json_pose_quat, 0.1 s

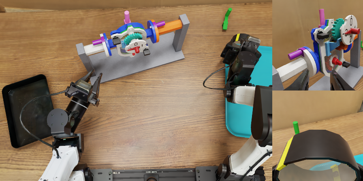R 478 -359 119, 88 -37 -28, -39 -92 0, 80. L 319 182 240, 89 -45 9, -44 -89 -13, 26. Camera 30 42 908, 33 2 -94, -2 -100 -2
{"right": {"position": [0.478, -0.359, 0.119], "rotation": [0.118, 0.785, -0.157, 0.587], "gripper": 0.080}, "left": {"position": [0.319, 0.182, 0.240], "rotation": [0.124, 0.645, -0.203, 0.727], "gripper": 0.026}}

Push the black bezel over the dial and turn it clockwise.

{"right": {"position": [0.466, -0.288, 0.162], "rotation": [0.079, 0.778, -0.133, 0.610], "gripper": 0.068}, "left": {"position": [0.319, 0.181, 0.240], "rotation": [0.124, 0.644, -0.203, 0.727], "gripper": 0.027}}
